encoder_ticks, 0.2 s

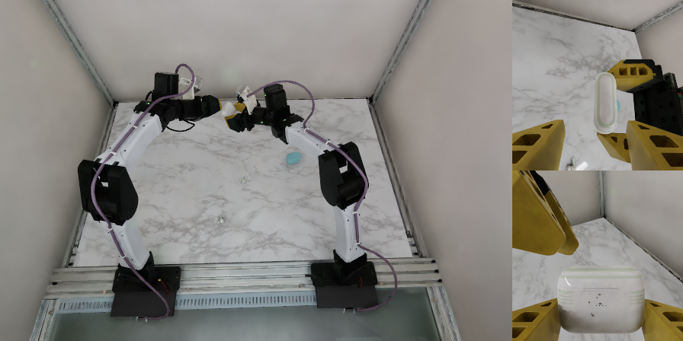R joints 26 121 94 4 -39 -12, 494 43 209, 39 87 -31, 90 -43 -6, 58. L joints -12 109 96 -27 35 -26, 485 92 241, 47 -71 -52, -27 -68 68, 45. Camera -147 -17 938, 50 -2 -87, -3 -100 1
2344,3426,3119,2088,1609,1910,58,1910,3288,3143,1739,2448,1750,45

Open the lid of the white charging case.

2344,3432,3123,2087,1614,1913,17,1908,3291,3145,1747,2444,1750,46
